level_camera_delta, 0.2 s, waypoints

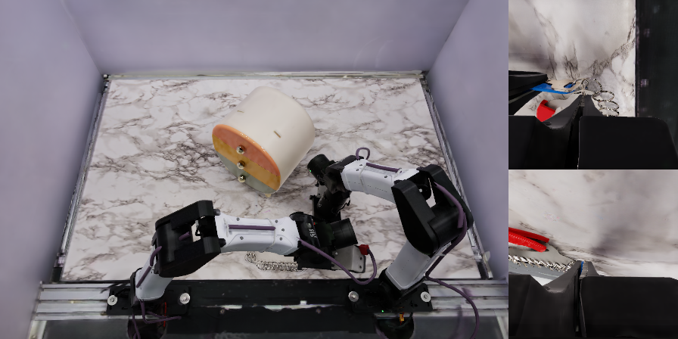R 164 942 316, -24 93 -26, 97 21 -16, 4. L 143 935 264, 33 94 7, -14 12 -98, 3. Camera 965, 0 87 49, 100 0 0

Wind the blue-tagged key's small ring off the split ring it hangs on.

R497505505502500500496 L500499498499500500497
